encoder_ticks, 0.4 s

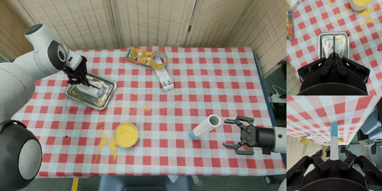R joints 2 15 -49 -139 57 88 -25, 360 -355 168, 22 89 -41, -97 24 0, 85. L joints 2 32 4 -99 -17 122 86, 633 268 108, -11 -23 -97, -90 43 1, 6. Camera 231 -42 878, 38 2 -92, 0 -100 -2
2067,2221,1495,466,2696,3050,1768,85,2071,2416,2094,919,1850,3437,3029,6

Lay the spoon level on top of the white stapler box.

2067,2221,1495,466,2696,3050,1768,85,2072,2426,2092,915,1846,3452,3035,0
